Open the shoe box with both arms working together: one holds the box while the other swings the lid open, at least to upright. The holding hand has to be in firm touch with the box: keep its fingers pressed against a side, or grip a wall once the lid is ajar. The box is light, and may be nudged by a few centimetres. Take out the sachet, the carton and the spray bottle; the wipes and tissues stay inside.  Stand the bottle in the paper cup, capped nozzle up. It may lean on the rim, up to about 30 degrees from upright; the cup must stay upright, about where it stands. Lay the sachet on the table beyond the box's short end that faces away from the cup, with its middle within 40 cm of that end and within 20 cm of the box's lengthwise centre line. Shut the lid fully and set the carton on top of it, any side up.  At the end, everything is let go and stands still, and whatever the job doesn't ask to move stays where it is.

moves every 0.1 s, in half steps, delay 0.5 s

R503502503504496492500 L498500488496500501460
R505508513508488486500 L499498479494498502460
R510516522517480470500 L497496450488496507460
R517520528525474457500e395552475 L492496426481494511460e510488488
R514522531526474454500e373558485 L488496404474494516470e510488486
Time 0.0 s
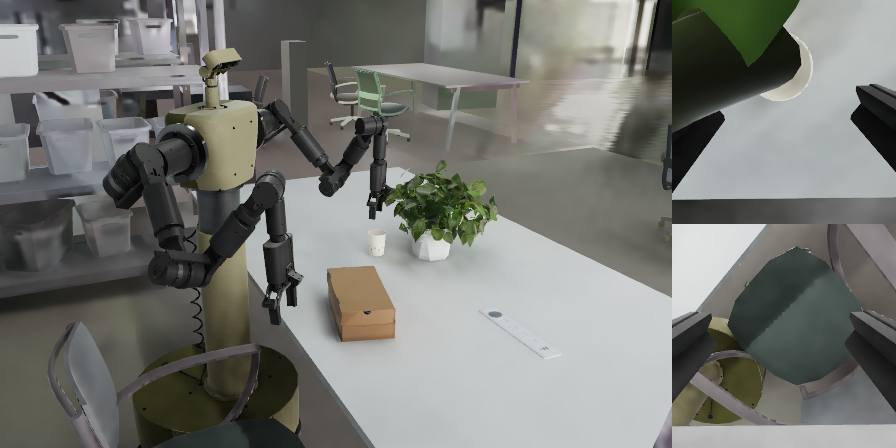C520 R471684582505600501464503407079e418650573 L540688780497600503467502406078e507653808

R514522531525476452500 L488496393470494517484
R513526536523482453500 L487494383468492518500
R513526536521486454500 L487496383469492520500
R513526540520488456500 L481498390471492519500
R513524540517492460500 L476498396470492517500
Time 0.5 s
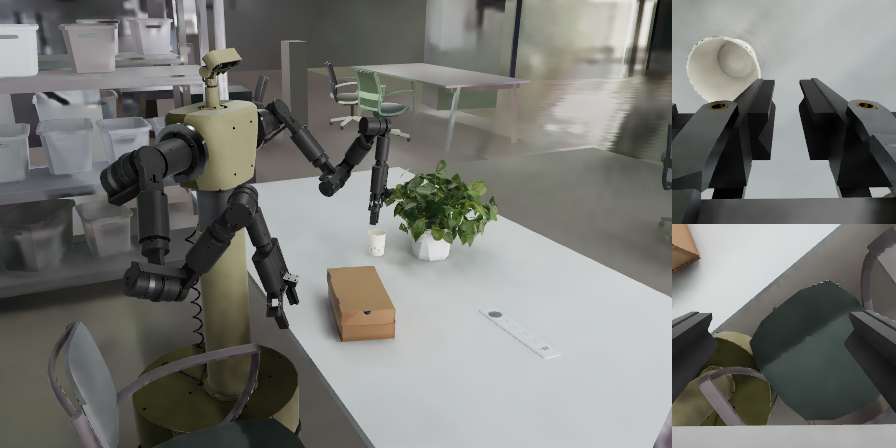C520 R476687587538590522488528405079e399661574 L536689762486598486472482406000e507653802

R513524542511498462500 L462504408468492518500e470528481
R512524545508502463500 L448510417469492520500e457542488
R511526547502504465500 L435514432471492519500
R513524546497508469500 L421518442471492519500
R512524549491510471500 L409524455471492519500
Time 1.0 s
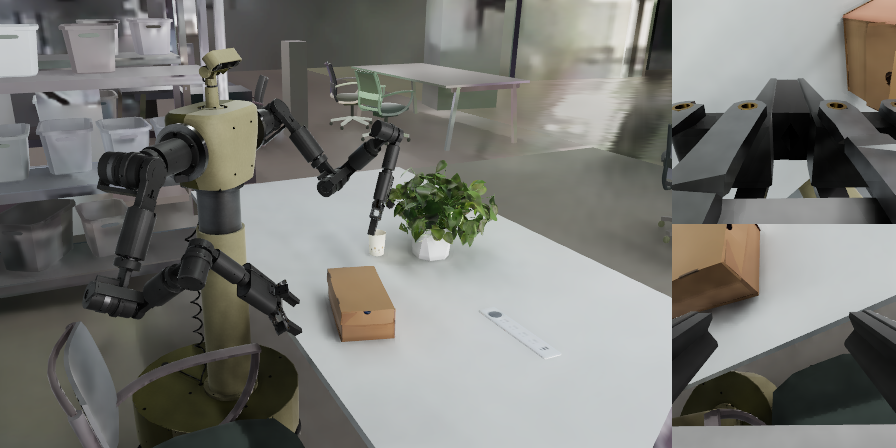C520 R482692596567562540515541410079e374676590 L531688732471586458484452414000e502656793

R512524551488510473500 L401526462469492520500
R510524552482512475500 L412526471474492516500
R511524553478514476500 L427522476480494514500e417542524
R510522552477514479500 L454514485486496509500e452526531
R510522550475514479500 L475510494493498505500
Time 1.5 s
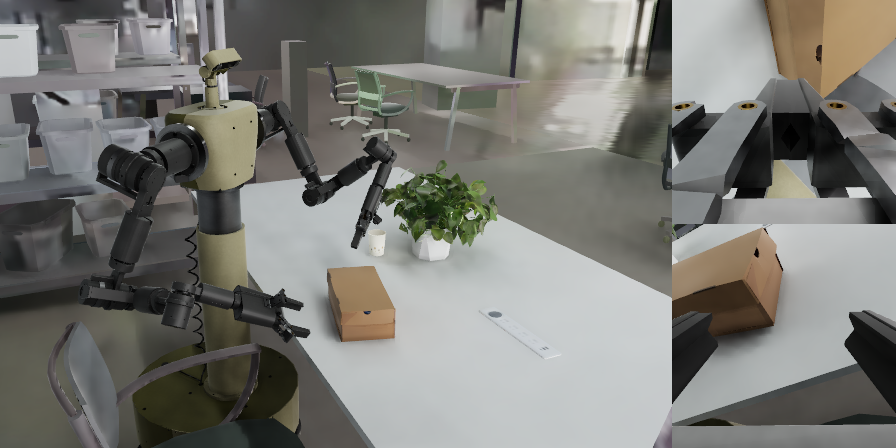C520 R486698605584542535522532408079e362682617 L513692716462567436499431428000e488667791

R506516538483510487500 L489504500
R503508526491506493500
R499504513494502496500e485492506 L503500503e504502518
R498500507e486500492 L505500502e506500517
L505500502
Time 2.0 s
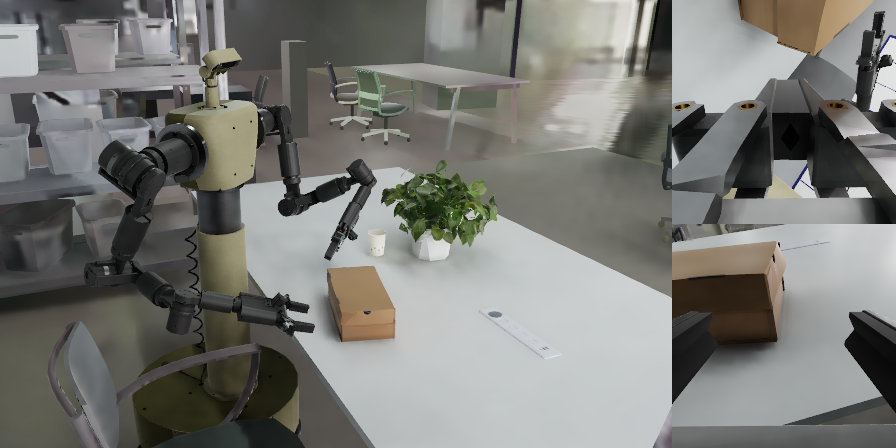C520 R489704618595527516515504401079e354678646 L495697710458550424511420441000e469678794

hold
hold
hold
hold
hold
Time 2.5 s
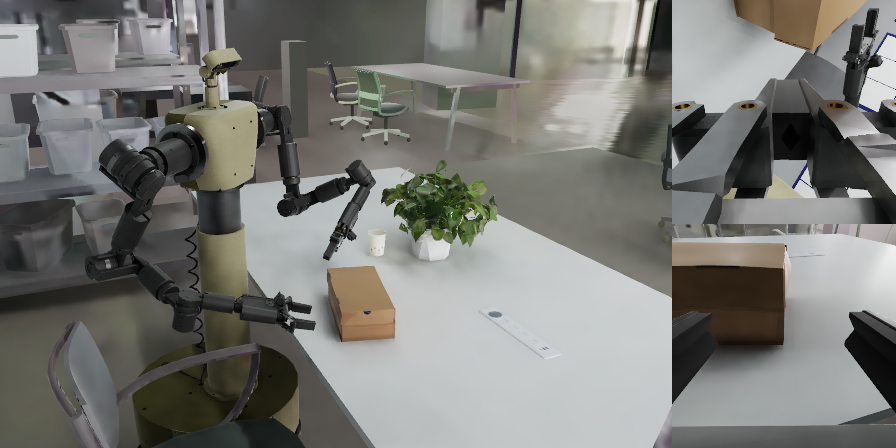C520 R490704620596524513514500401079e352675653 L495697710458550424510419442000e469678795

R509508501500500500460
R517518505500500500460
R522526507501502502460
R528528507500502500475e510508488
R530528506500502500495e508510480
R530526506
R528520507
R527516505502502499500
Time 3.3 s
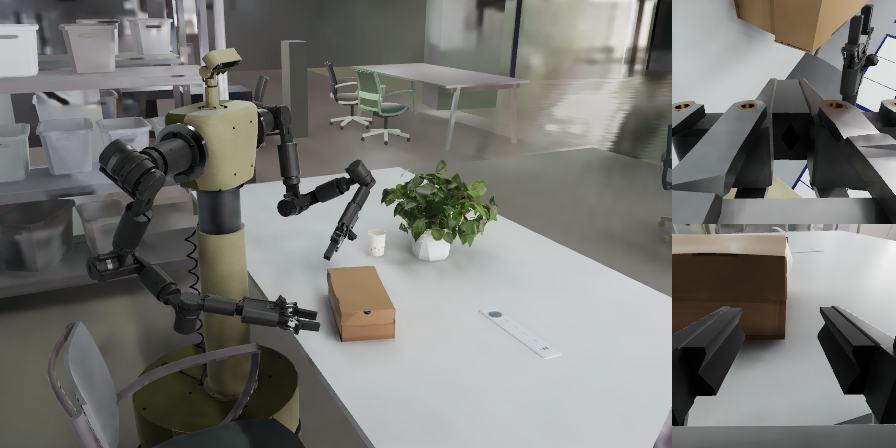C520 R493709622596525512513500401026e354676653 L495697709458550424510419442000e469678795

R527510503e509506484
R525504504e504508477
R520498503
R520494501
R511480500
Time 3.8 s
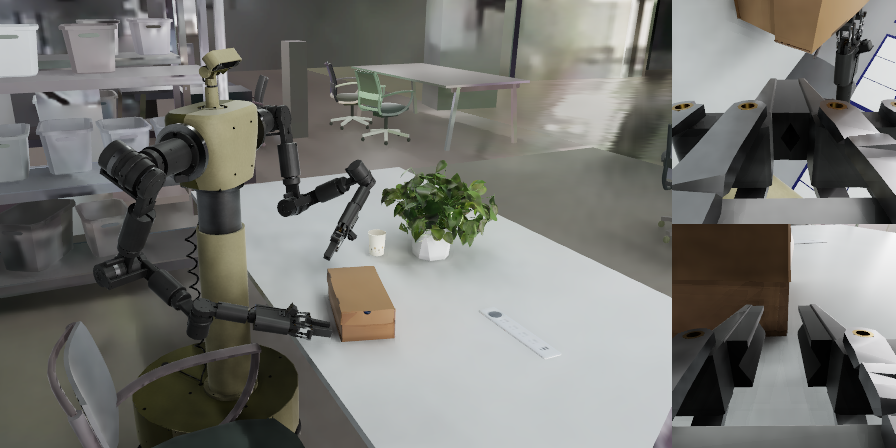C520 R499715623596526511512500401023e358677651 L495697709458550424510419442000e469678795

R502466499e486502484
R500462500e483502483
R500462500
R500462500
R500462500
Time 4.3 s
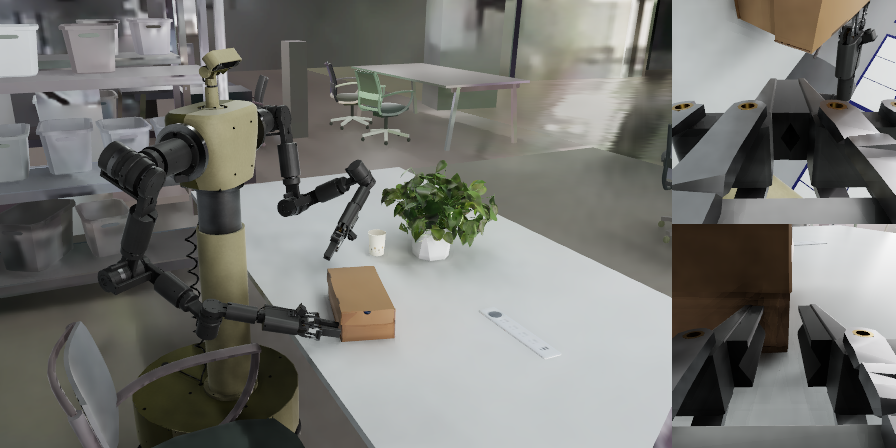C520 R505713623596525511511501401023e360679648 L495697709458550424510419442000e469678795

R504464500
R507464502
R507468502e501502491
R506472500e501504487
R504486499
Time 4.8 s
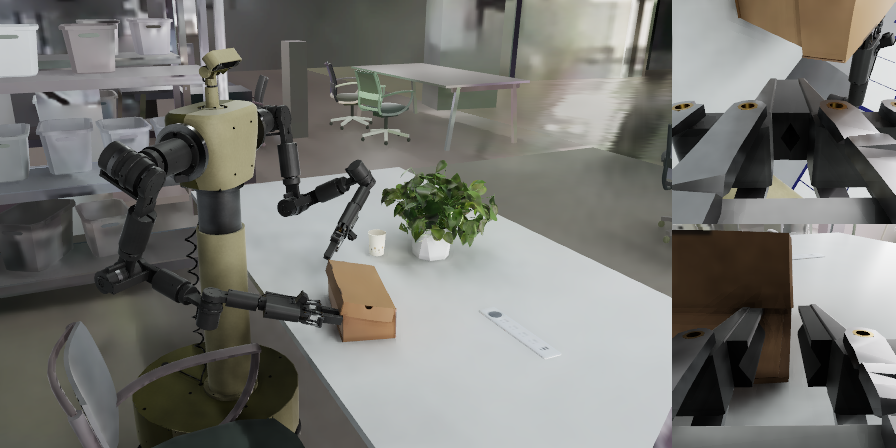C520 R505702623596525511511501401023e359679646 L495697709458550424510419442000e469678795

R502496499
hold
hold
R510504503
R518508504
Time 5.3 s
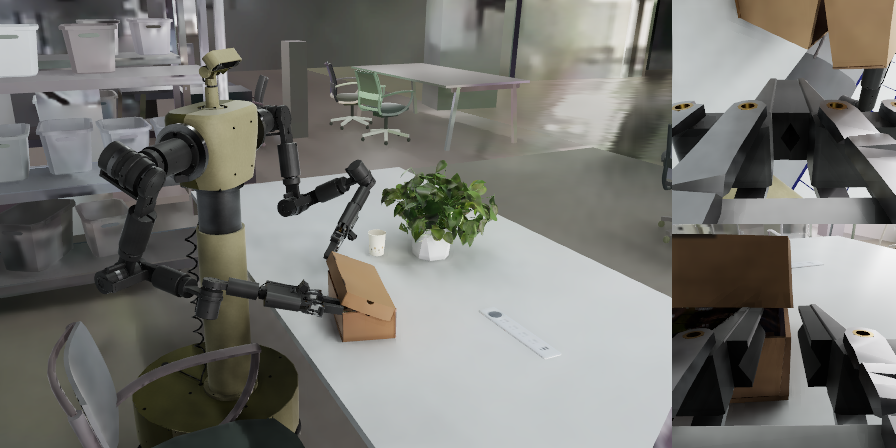C520 R506696623596525511511501401023e360679646 L495697709458550424510419442000e469678795

R527510503
R530512502
R529512502e519508482
R529512502e518508479
R521510499
R512504498
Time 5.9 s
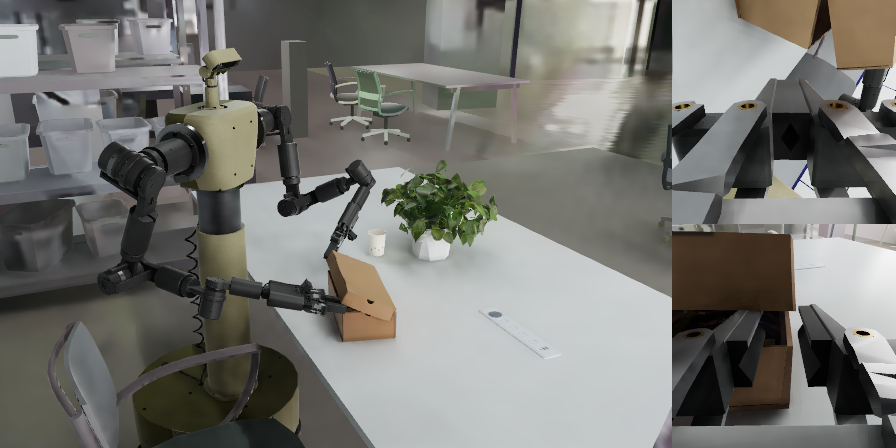C520 R510698624596525511511501401023e363680645 L495697709458550424510419442000e469678795

R506500498500498500477
R501500497500498500477
R499500498498500501487
R500500500497500499491
R500502500497500499492
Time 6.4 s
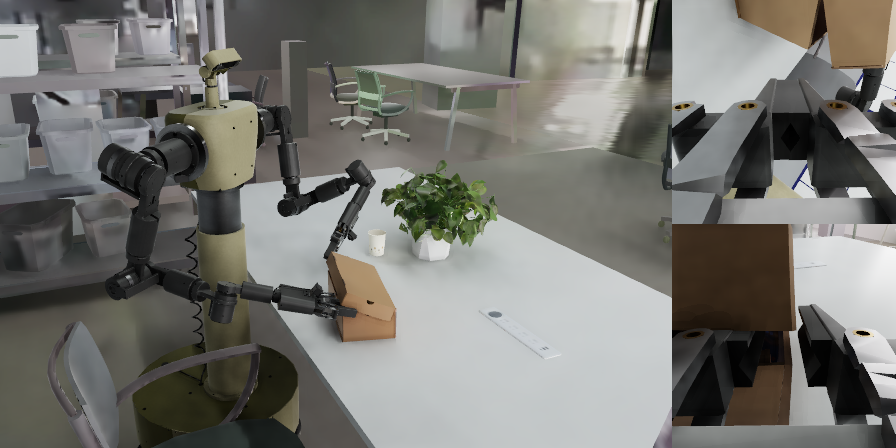C520 R515700624596525511511501401023e367681643 L495697709458550424510419442000e469678795

R500500500498500501492
hold
hold
hold
hold
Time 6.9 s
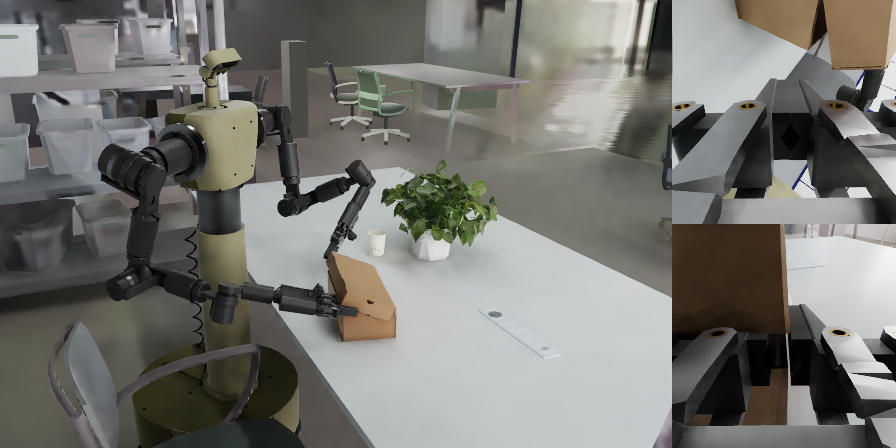C520 R516700624596525511511502401009e368681642 L495697709458550424510419442000e469678795

L498506490500496500500
L494512479500492500500
L489520466500490500500
L490526457500488500500e467510504
L494518460500492500500e485506512
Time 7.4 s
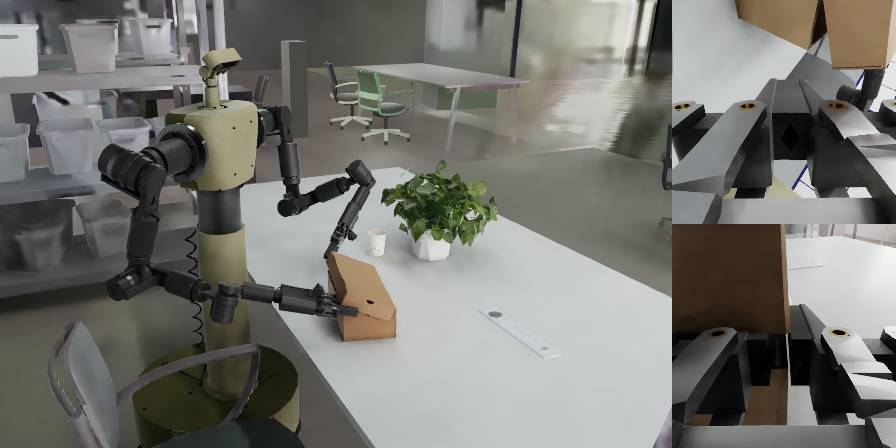C520 R516700624596525511511501401009e368681642 L495697709458550424510419442000e468679795

L498510467500496500500
L504492477
L509478484
L514468491e533492514
L515462494e539492520
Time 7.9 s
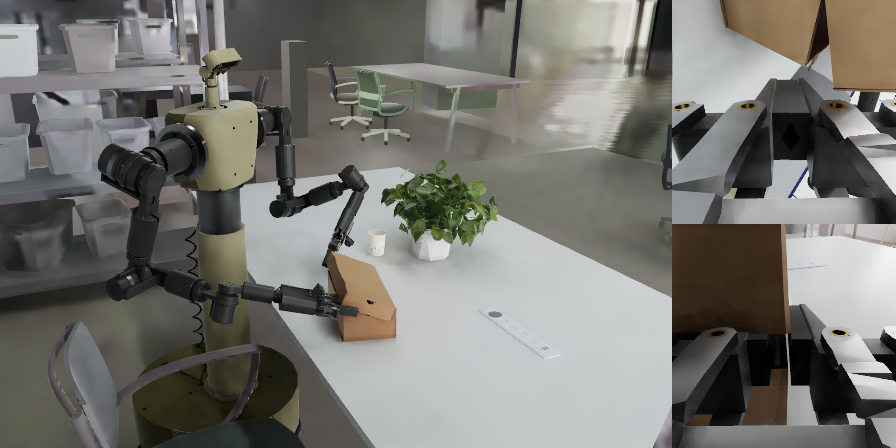C520 R516700624596525511511501401009e368681642 L494701701465549421515419443000e464680794

L517460500502500499500
L521456499
L527450499501500497500
L532448501
L539450503501500497500e556476507
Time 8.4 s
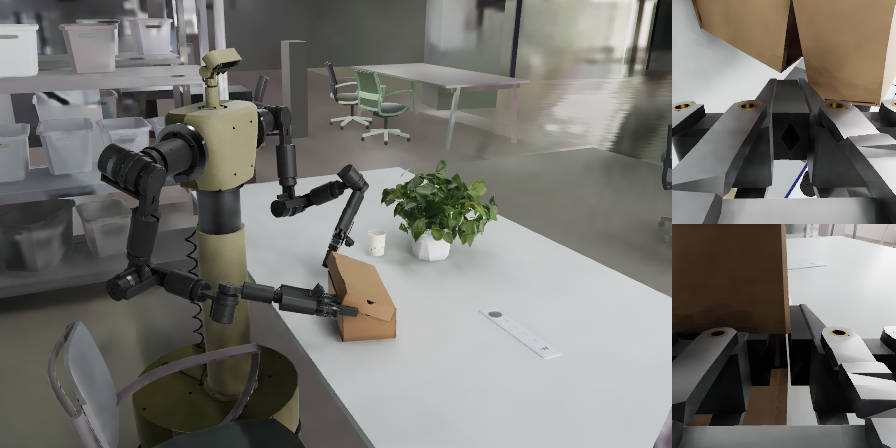C520 R516700624596525511511501401009e368681642 L496697698465551421516420442000e468679794

L543454506503498497500e557472509
L549458505
L551466507
L556472507504500499500
L557476509
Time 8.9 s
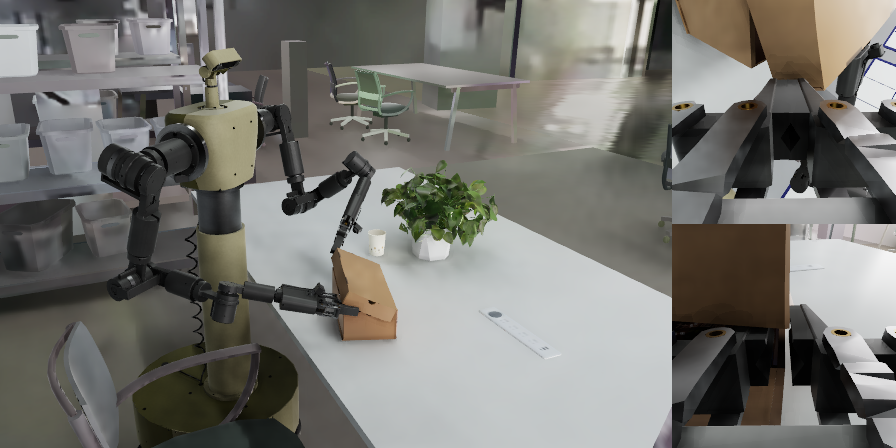C520 R516699623596524510510501401010e368681642 L503685697465552422517422440000e479674794

L558478508503498497500
L558482508
L547486506
L536488504
L518494502
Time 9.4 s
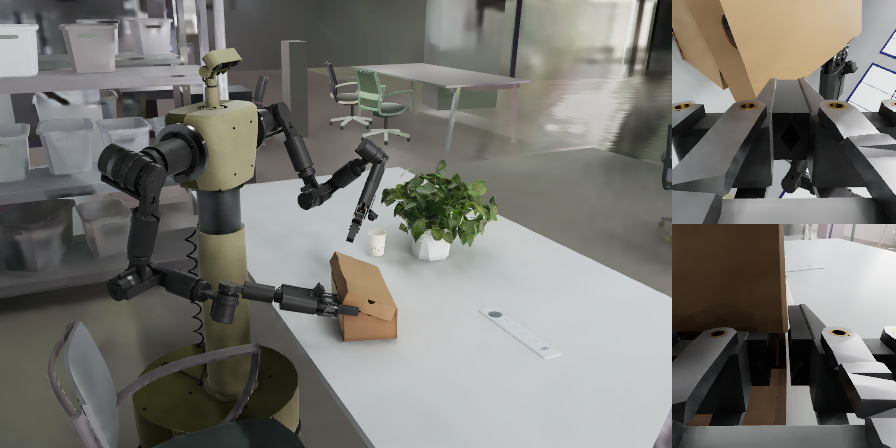C520 R516699623596525510511500401009e368681642 L518675699467554423516422439000e493665794

L504498500
hold
hold
L489506504
L477512508501498502500
